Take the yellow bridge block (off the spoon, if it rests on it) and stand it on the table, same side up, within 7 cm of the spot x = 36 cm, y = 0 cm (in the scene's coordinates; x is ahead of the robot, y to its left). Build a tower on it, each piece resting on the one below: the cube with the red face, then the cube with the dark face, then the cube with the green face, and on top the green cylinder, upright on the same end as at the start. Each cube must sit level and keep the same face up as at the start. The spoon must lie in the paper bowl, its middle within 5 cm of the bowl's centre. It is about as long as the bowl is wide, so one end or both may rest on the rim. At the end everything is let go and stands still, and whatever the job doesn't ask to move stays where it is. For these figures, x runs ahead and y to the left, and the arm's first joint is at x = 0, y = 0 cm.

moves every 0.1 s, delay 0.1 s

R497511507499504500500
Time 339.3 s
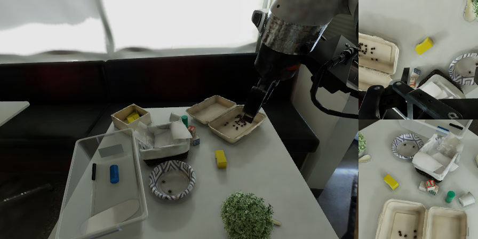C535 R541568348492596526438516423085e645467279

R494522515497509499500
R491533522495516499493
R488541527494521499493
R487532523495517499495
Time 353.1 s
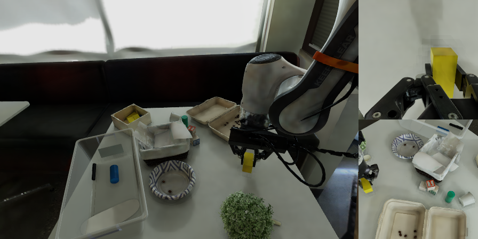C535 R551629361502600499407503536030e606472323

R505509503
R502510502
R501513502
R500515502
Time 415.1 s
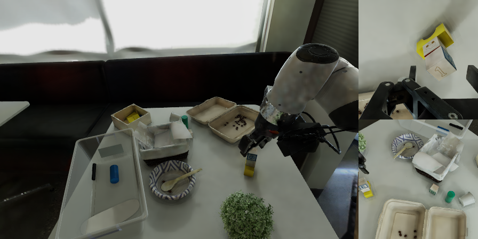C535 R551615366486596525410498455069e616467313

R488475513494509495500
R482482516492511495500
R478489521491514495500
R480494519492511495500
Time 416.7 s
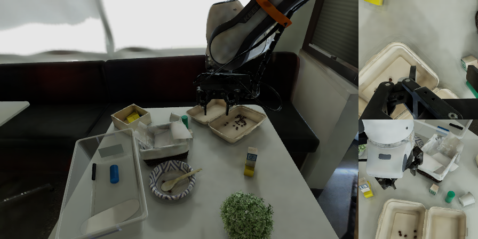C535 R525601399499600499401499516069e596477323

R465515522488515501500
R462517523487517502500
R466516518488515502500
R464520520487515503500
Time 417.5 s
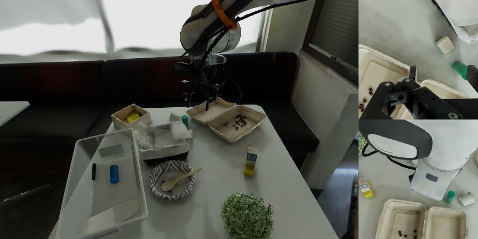C535 R511607414492599488410499544069e584492337

R475537497492504502500
R478535494493503502500
R481528494493502502500
R485524494494501502500
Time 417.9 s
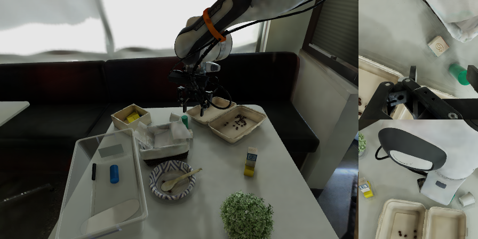C535 R508614415493599486411500546069e581498340

R487521493495501503500
R488519491495501503500
R489519490495501503500
R488519490495501503500
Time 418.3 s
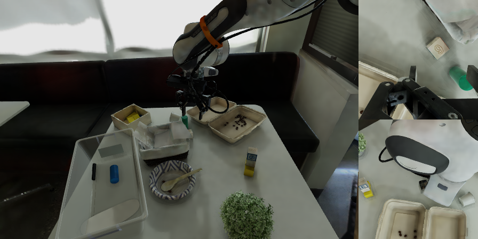C535 R507618415493599485411501546069e580501341

R489519491495501503500
R489519492496501503500
R489516492496501503500
R489513492496501504500
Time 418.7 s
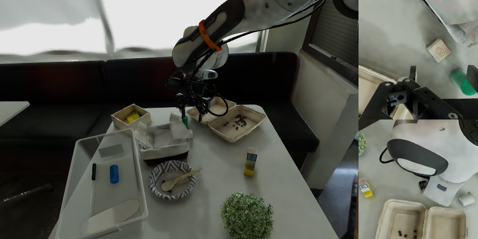C535 R507620414493599485411501546069e579502341

R490511492496501504500
R490510492495501503500
R491510492495501503500
R491510492495501503500
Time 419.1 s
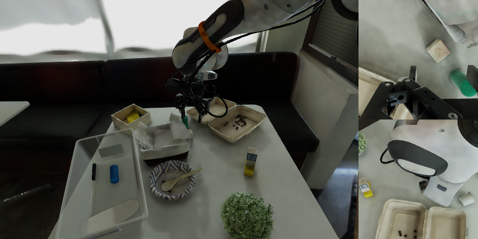C535 R506621414492599485411500546069e579502342

R493509494496501502500
R496506496497500502500
R498503498
hold
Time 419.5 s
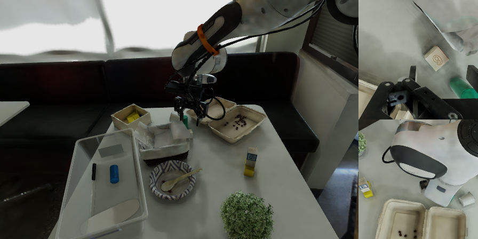C535 R504623412490598482412500548069e579504343

R500498499
R501498499
R501498498
R502499498
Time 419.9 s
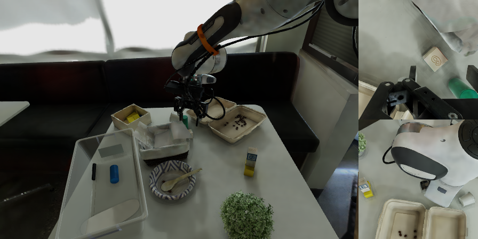C535 R504623413490598481412500547069e579504343

R502499498
R501499499
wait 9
R497508502
R493516504
R492517504
R492523503
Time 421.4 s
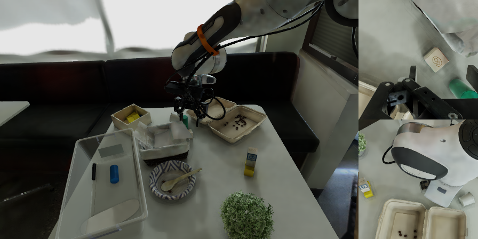C535 R504625412490598481411500547069e578505343

R492525503
R492522503
R492521505
R491519506
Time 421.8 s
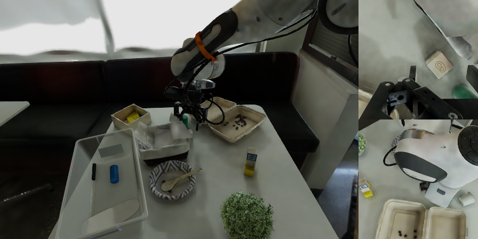C535 R503629411491597479411502546069e577508344

R491518506
R494514504
R497511503
R499508501
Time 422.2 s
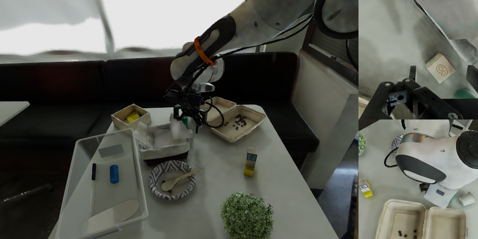C535 R503631410491597479411502546069e577509344

R501506500
R501506499
R500505500
R499504500
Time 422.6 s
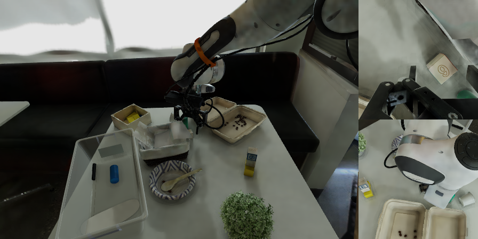C535 R504632410491597479412502547069e576509344

R499503500
R499503500
R499503501
hold
hold
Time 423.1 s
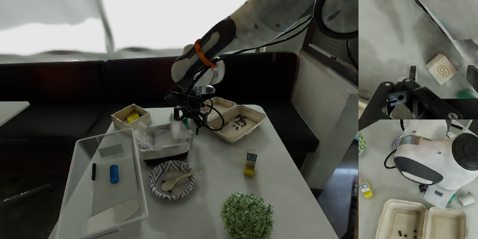C535 R503633410490598481412500547069e576509344

hold
R500498499
R500498499
hold
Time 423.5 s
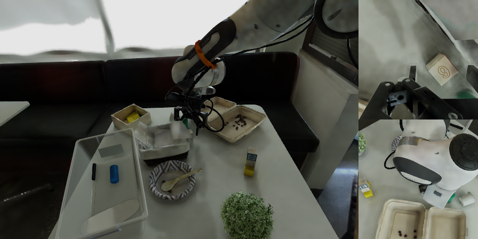C535 R503633410490598481412500547069e577509344

hold
hold
hold
hold
R500500501500500499460
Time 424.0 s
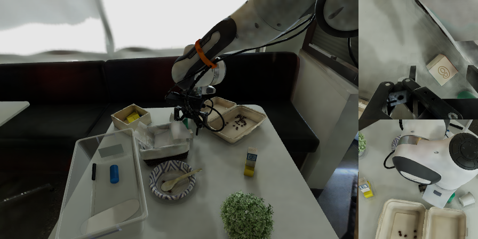C535 R503633410490598481412500547069e577508344

R500500501500500500460
R500500501500500500460
R500500501500500500460
R500500501500500500460
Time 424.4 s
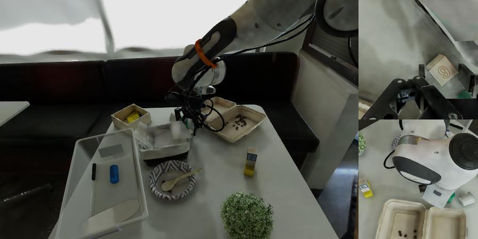C535 R503633410490598481412500547041e577508344

R500500500500500499460
R500501500500500499460
R500501500500500499460
hold
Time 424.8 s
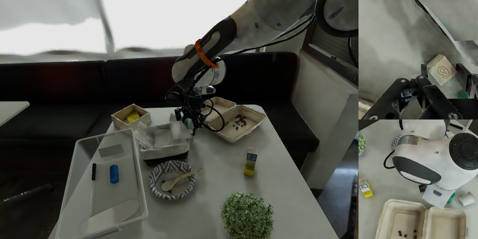C535 R503633410490598481412500547041e577507344

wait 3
R504487501
R507473501
R517461493500494499490
R528453485500488499490
R537457474500482499490
R542464467500479499490
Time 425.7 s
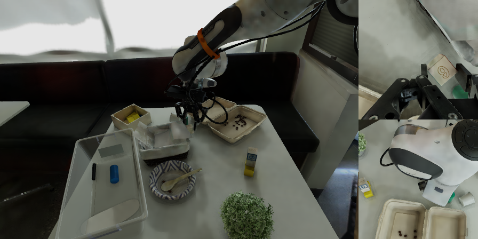C535 R506623409491598481408499539041e580501342

R538475469500483499490
R537480466500482499490
R537482464500481499490
R533484467500482500490
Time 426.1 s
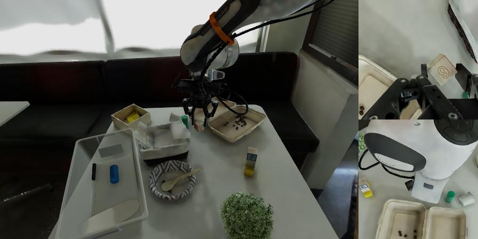C535 R516616401496598479402500522041e586491337

R534482466501482500490
R536481465501481500490
R532483469502483501490
R533484467502482501490
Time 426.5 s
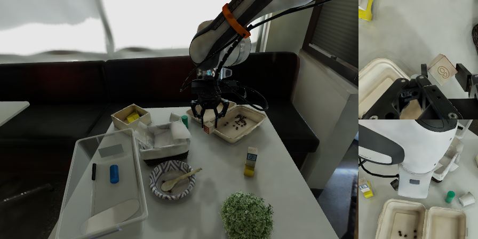C535 R524612392500597477400501505041e592484332

R535484466502480501490
R531486470502482501490
R532486469503482502490
R533486468503481502490
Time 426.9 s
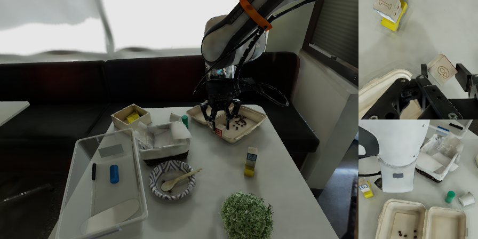C535 R533609383504597477401501487041e598477327

R530488471503482502490
R532488469503481502490
R533489467503480502490
R530490471503483502490
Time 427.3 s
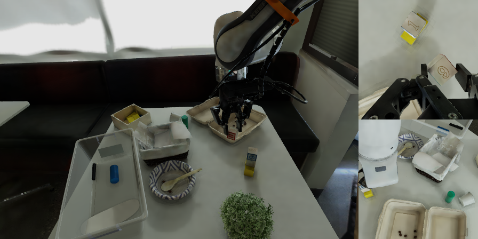C535 R541607374508597478405501469041e605472321

R528493472503486502490
R525496476503489502490
R522498479503490502490
R519499482503492502490
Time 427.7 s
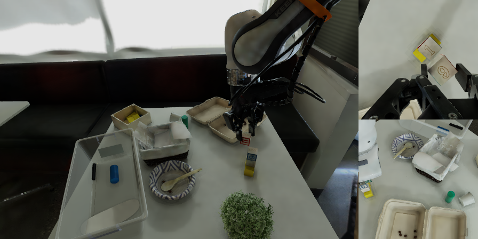C535 R550606366511597479409501458041e611469316

R515499486503493502490
R510502492503495502490
R505504496503497502490
R502506499502498502490
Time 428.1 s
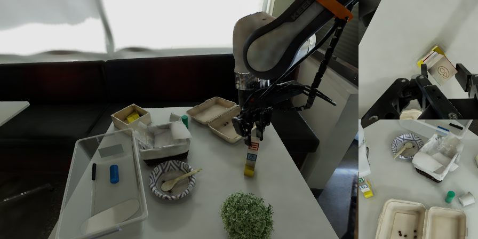C535 R553607363511597479411501455041e613468314

R500507501502498502490
R499508502502498502490
R498510502502498502490
R498508502
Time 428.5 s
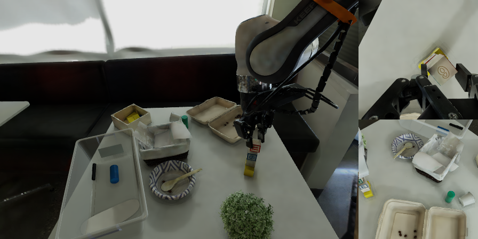C535 R554609362511597480411500454041e613467314

R497507503
R497505503
R496504503
R496503503
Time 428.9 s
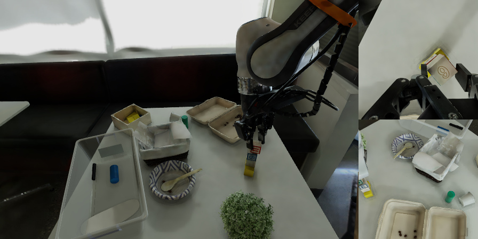C535 R554609362511597480411500454041e613468314

R496503503
R497503502
R498502501
hold
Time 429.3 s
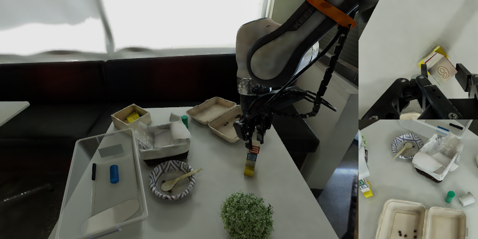C535 R553610363510598481412500453041e613468314

hold
hold
hold
R500500500500500500527
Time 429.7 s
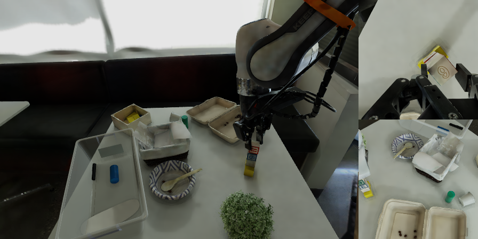C535 R553610363510598482412500453041e612468314

R500500500500500500527
R500500500500500500527
R500500500500500500520
R500500500500500500511
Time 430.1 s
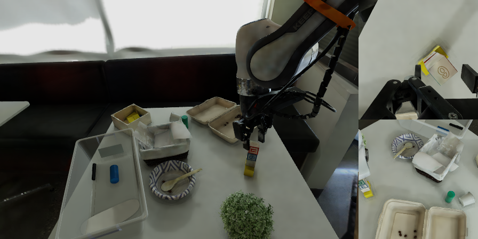C535 R553610363510598482412500453065e612468314

hold
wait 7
R500486501
R499472502
R490469513501503500500
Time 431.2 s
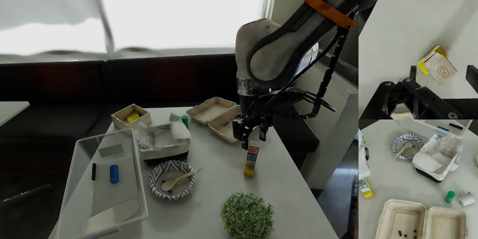C535 R552608363509598482412499453068e613468314

R482470523501506500500
R477475532502509500500
R483484526501508499500
R482493529501510498500
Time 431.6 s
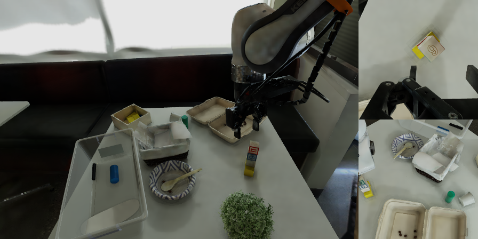C535 R546602370505599485410498457068e613468314

R479500532500511498500
R474502538501513498500
R478503532500511498500
R476504533500512498495
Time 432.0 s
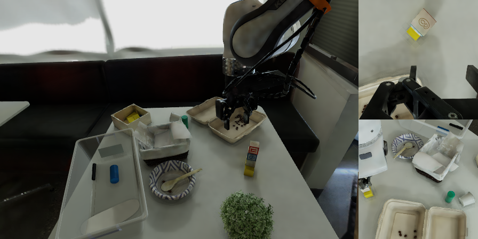C535 R540601378503599487406499465068e609470318

R473505534500512499495
R470505538501514499500
R476504531500511499500
R475505532500512499500
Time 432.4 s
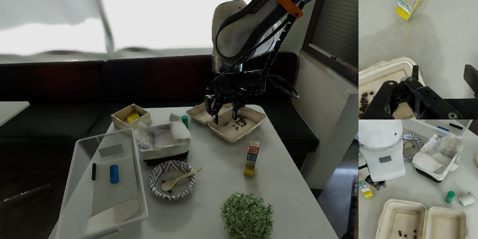C535 R532602387502599490404499474062e603474323

R473506534500512499500
R470506539501514499500
R475506532500511499500
R475508532500512499500
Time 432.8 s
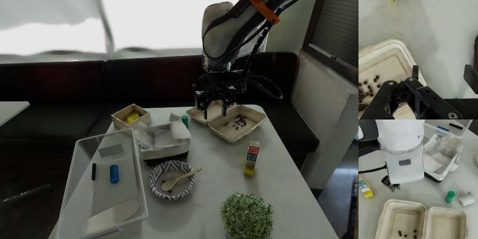C535 R524603397500600493401499483062e597478327

R474509534500513498500
R470509538501514498500
R476507531500511498500
R475509532500511498495
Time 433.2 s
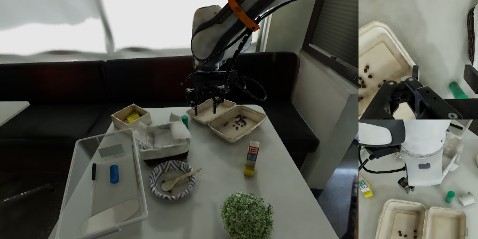C535 R516606406499600496400499494062e590485333

R474510534500512498495
R471511538501514498500
R476510531500511498500
R476512530500510498500
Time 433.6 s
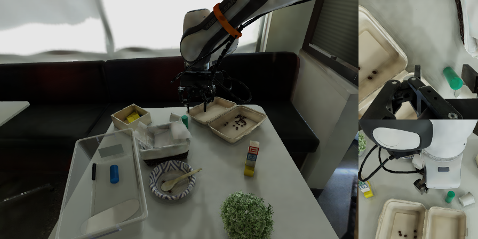C535 R510608414498600499400499502057e586491337

R477513528500510498500
R478512527500510498500
R481512525500509498500
R484510522499508498500
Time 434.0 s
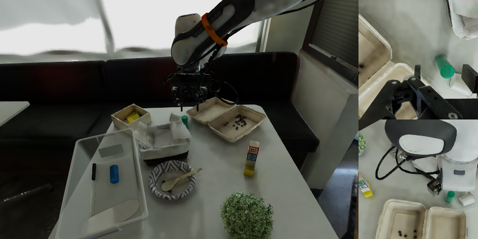C535 R504611421499600501400499509057e581499340

R489507516499506499500
R492508512498505499500
R495508508498504499500
R497509507498504499500
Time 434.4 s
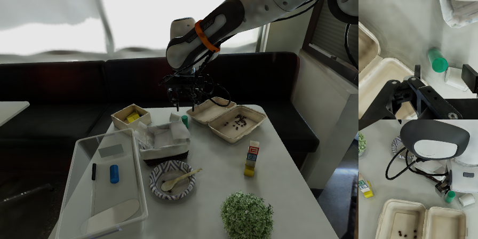C535 R500614425499600502401499511057e578504343

R498509507498503499500
R498509507498503499500
R498509507498503499500
R499508506497503499500
